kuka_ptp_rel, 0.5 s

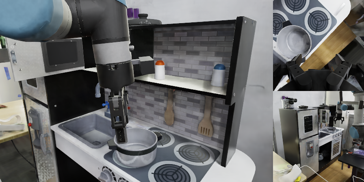R joints -220 -81 114 -128 -91 10, 481 -234 130, 6 -8 -100, -77 -64 0, 85. Camera 202 -496 328, 75 60 -27, 62 -78 0

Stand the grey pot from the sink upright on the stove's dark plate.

PTP_REL {A1 0.01, A2 0.11, A3 0.13, A4 -0.17, A5 0.02, A6 0.03}
GRIP(85.0)
